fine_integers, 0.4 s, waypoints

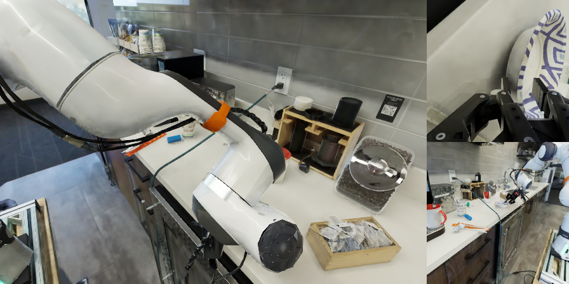R 567 -292 28, 41 64 -65, 35 54 76, 32. Camera 248 -580 519, 54 66 -53, 78 -63 2
56716,-29157,2836,7540,25504,11778,3229

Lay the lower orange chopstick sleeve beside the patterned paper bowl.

55647,-30975,5462,7488,25490,11738,3219
